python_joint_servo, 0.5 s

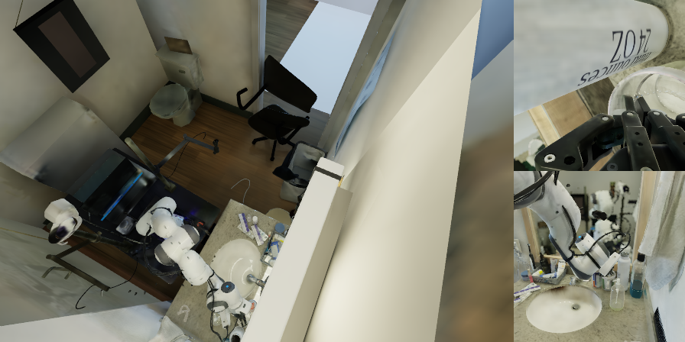R joints -9 43 -13 -100 -60 176 -13, 729 -231 102, 48 -36 -80, -64 47 -60, 7. Camera 703 -46 1782, -22 38 -90, 87 50 0
arm.servo_j([-0.159, 0.758, -0.234, -1.748, -1.042, 3.075, -0.218])
arm.gripper.move(0.007)

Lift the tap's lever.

arm.servo_j([-0.191, 0.731, -0.194, -1.765, -1.023, 3.053, -0.259])
arm.gripper.move(0.022)
